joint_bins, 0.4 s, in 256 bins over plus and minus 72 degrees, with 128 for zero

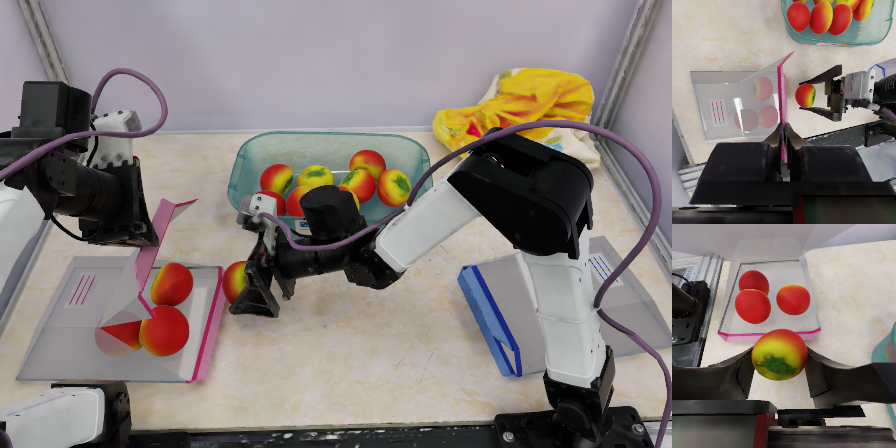R joints 54 113 54 39 -28 -8, 235 144 77, 10 95 -31, 99 -12 -5, 70. L joints -5 51 60 -59 13 -6, 209 246 222, 59 -27 -76, -14 -96 24, 4. Camera -332 30 750, 72 -4 -69, -6 -100 0

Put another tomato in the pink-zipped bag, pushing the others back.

133 149 145 133 133 130 89 128 128 128 128 128 128 0
